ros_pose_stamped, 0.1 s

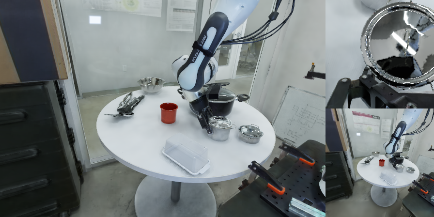R 450 -7 29, -45 -30 -84, -56 83 0, 79. Camera 34 548 449, 74 -50 -44, -55 -83 2
pose: {position: {x: 0.4498, y: -0.0072, z: 0.0288}, orientation: {x: 0.283, y: -0.917, z: 0.082, w: 0.271}}
gripper: {position: 0.0792}

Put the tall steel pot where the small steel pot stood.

pose: {position: {x: 0.4496, y: -0.0077, z: 0.0297}, orientation: {x: 0.282, y: -0.916, z: 0.083, w: 0.272}}
gripper: {position: 0.0705}
